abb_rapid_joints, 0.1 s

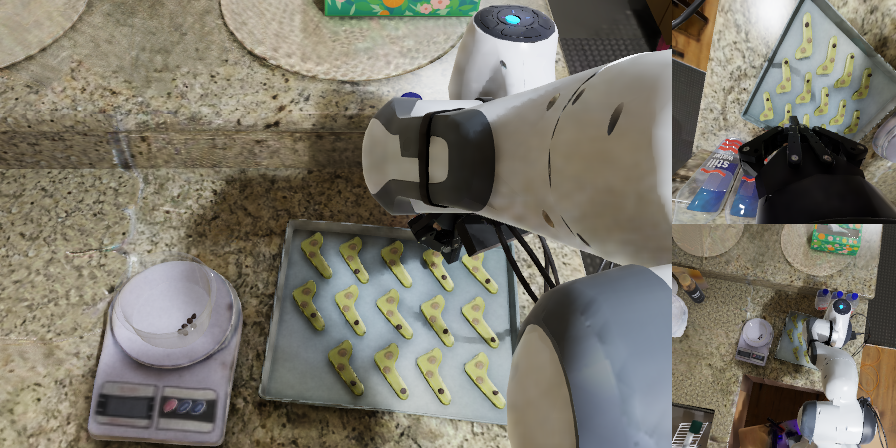R joints -4 8 -13 -130 4 137 -22, 509 -157 73, 0 0 -100, -4 100 0, 0. Camera 90 180 812, 55 -24 -80, -37 -93 2
MoveAbsJ [-4.2,7.8,-13.3,-129.7,3.9,137.3,-22.0], vmax, fine, tool0;
g_MoveTo 0.1;

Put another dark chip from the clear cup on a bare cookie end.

MoveAbsJ [-1.4,3.5,-10.9,-128.0,2.0,131.2,-22.1], vmax, fine, tool0;
